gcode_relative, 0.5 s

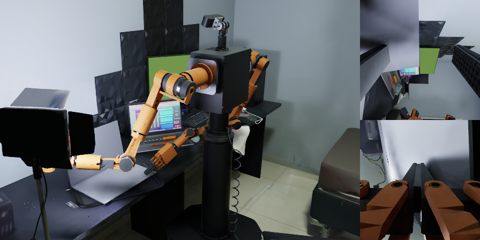R 266 265 30, 25 85 -47, -13 -45 -88, 0. L 509 512 253, 57 -82 -2, 2 0 100, 72. Camera -800 1445 897, 55 -76 -34, -81 -59 0

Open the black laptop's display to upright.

T1 G91 G1 X0.8 Y0.6 Z2.7 A0.2 B-0.2 C0.0 S0.0
T2 G91 G1 X1.3 Y-0.4 Z-0.6 A0.0 B0.0 C0.0 S72.4
